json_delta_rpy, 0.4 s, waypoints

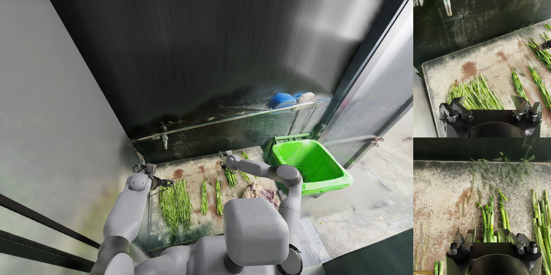R 662 -71 41, 42 8 -91, 19 -98 0, 43. L 409 320 332, 51 -17 -84, -27 -96 3, 88. Camera -84 74 1210, 69 0 -73, -4 -100 -4

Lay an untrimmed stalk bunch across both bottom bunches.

{"right": {"position": {"x": 13.2, "y": 1.9, "z": -27.8}, "rotation": {"roll": 0.0, "pitch": -0.1, "yaw": -0.2}, "grip": 0.48}}
